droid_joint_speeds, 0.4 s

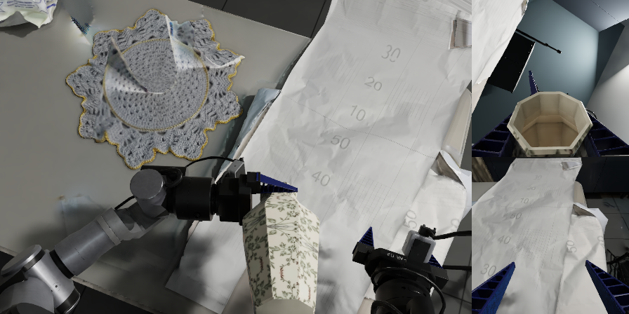R joints -11 -6 -7 -137 -14 86 -92, 444 -217 156, 81 13 -57, 14 -99 -3, 103. L joints -17 31 -20 -92 130 44 69, 414 -2 183, 41 -91 6, 42 25 87, 71. Camera 150 -7 1053, 32 16 -93, 43 -90 0

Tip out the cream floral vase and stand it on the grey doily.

[0.00, 0.00, 0.00, 0.00, 0.00, 0.00, 0.00, 0.00, -0.01, -0.03, -0.08, 0.17, 0.28, 0.05, -0.51, 0.70]
